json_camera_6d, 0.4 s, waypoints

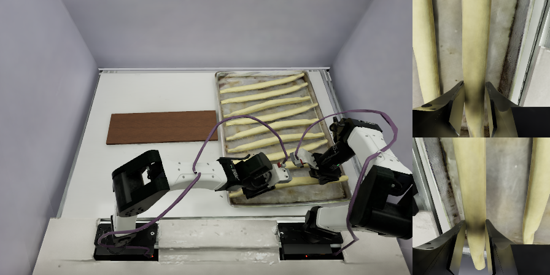R 393 143 813, -27 62 74, -2 -77 64, 26. L 179 180 824, 63 28 72, 22 83 -51, 27. Camera 859, 1 -50 -87
{"right": {"position": [0.393, 0.143, 0.813], "rotation": [-0.963, -0.159, -0.217, -0.016, -0.772, 0.636], "gripper": 0.026}, "left": {"position": [0.179, 0.180, 0.824], "rotation": [0.744, -0.481, -0.464, 0.216, 0.830, -0.514], "gripper": 0.027}}

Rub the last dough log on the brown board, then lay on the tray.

{"right": {"position": [0.397, 0.121, 0.836], "rotation": [-0.960, -0.027, -0.279, -0.135, -0.829, 0.543], "gripper": 0.020}, "left": {"position": [0.181, 0.157, 0.815], "rotation": [0.696, -0.541, -0.472, 0.293, 0.814, -0.502], "gripper": 0.019}}
